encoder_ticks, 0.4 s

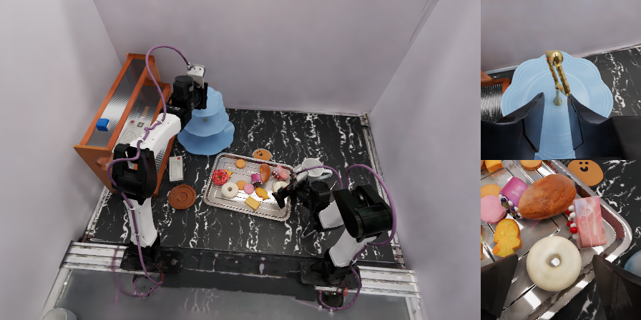R joints 16 97 13 63 -24 -8, 312 -147 42, 71 63 -32, 67 -75 1, 91. L joints -11 111 93 -1 -1 0, 575 199 247, 93 -16 -33, -17 -99 0, 30. Camera -198 8 973, 56 2 -83, 7 -100 2
2235,3154,2198,2770,1775,1954,91,1926,3313,3109,2031,2031,2050,30

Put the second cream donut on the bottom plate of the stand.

2253,3214,2203,2831,1795,1967,91,1926,3331,3139,2014,2038,2048,30
